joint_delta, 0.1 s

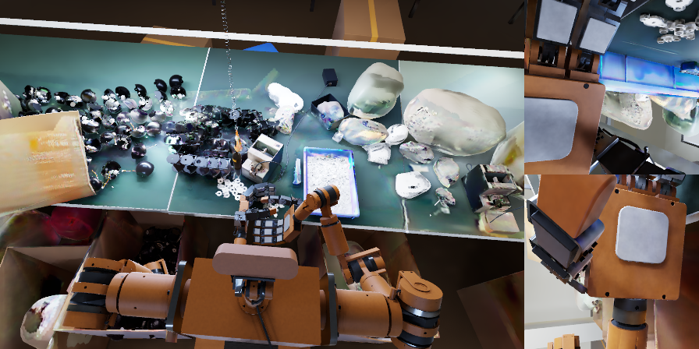R joints 133 -94 -112 -79 27 114 122, 417 3 108, 18 94 30, 76 -33 56, 114, tips -130 -32 146, -225 -161 110, -204 -194 105, -175 -220 94. L joints -92 -96 -29 79 87 -60 -2, 430 -43 119, -9 -98 15, 61 -18 -77, 111, tips -132 43 140, -204 168 110, -179 197 109, -150 222 99. Camera -100 -12 1269, 52 2 -86, 8 -100 2

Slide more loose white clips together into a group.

R502501501504502497496499t500500500i500500500m500500500r500500500 L500502500501498501500499i500500500m500500499r500500500
